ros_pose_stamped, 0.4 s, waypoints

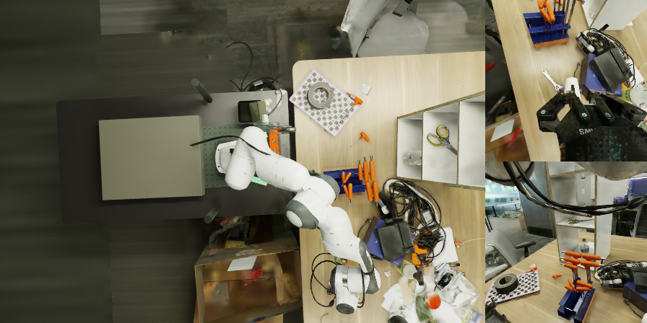R 480 -443 199, 29 42 -86, 95 -27 19, 21. Camera 44 -2 1996, -4 -1 -100, 100 -1 -4
pose: {position: {x: 0.4799, y: -0.4433, z: 0.1985}, orientation: {x: -0.755, y: -0.601, z: -0.252, w: 0.075}}
gripper: {position: 0.0205}

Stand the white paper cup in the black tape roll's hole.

pose: {position: {x: 0.4973, y: -0.5007, z: 0.1466}, orientation: {x: -0.778, y: -0.549, z: -0.290, w: 0.098}}
